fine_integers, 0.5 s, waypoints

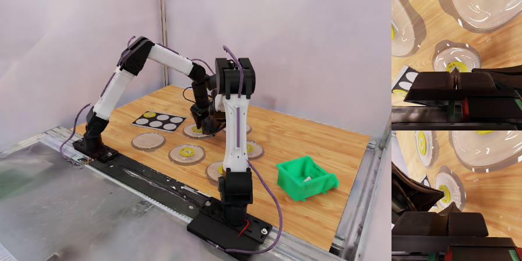R 354 30 24, 53 52 -66, -9 -75 -66, 0. L 379 78 28, 20 -10 -97, -45 -89 0, 0. Camera -532 -560 621, 71 51 -49, 59 -81 0
35390,2997,2416,-23623,3608,-6460,0,37936,7833,2793,29847,-7128,3403,0

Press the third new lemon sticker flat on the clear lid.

36786,4483,5961,-22458,3560,-7178,28,39964,6598,6669,29238,-6925,5390,0
